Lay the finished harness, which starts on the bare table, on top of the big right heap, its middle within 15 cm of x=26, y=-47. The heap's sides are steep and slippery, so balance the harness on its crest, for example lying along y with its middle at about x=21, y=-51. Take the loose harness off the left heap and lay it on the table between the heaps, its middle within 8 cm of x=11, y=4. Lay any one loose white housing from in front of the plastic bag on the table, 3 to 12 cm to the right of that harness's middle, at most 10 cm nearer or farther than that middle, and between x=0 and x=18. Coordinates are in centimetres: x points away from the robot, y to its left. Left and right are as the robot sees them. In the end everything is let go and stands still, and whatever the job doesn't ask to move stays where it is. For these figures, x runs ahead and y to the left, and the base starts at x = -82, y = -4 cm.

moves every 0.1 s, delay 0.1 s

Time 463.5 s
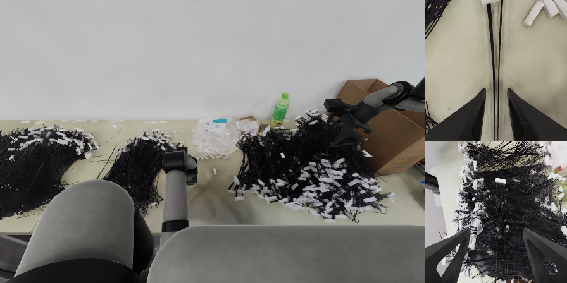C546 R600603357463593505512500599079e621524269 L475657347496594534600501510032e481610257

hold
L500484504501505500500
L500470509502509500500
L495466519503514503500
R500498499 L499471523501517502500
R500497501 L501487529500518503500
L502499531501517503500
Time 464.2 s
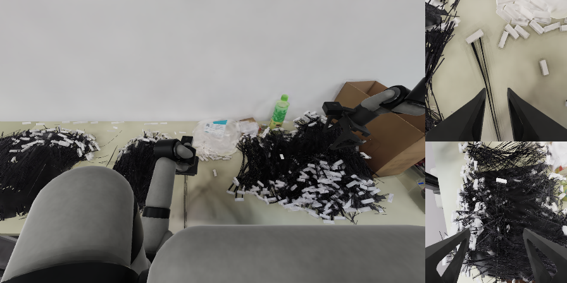C546 R600605357462593505512500599079e621526269 L479648355506593536599498487032e466607264

L500502520500511502500
L497500516500508502500e486485517
L502501518500509500500e488484518
L503502517500509501500
L499500516501507502500
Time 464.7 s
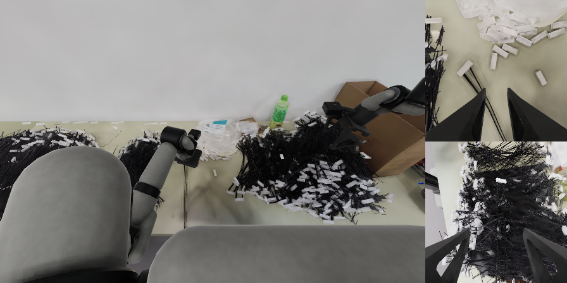C546 R598606353463593505514500599079e618526265 L480649363514593534594499465032e451598274

L497500510501504501500
L496500508500503501500
L498502507500503501500
L499501508500503501500
L498500508500503501500e491485511
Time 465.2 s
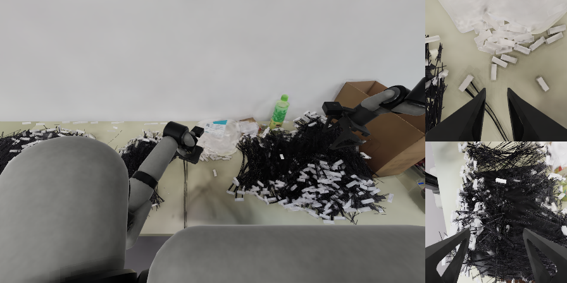C546 R598606353463593505513500599079e618526265 L482649368516593533590499457032e448592279

L498500508500504501500e490484511
L495499509501503501500
L495499507
L496501502
L496501500
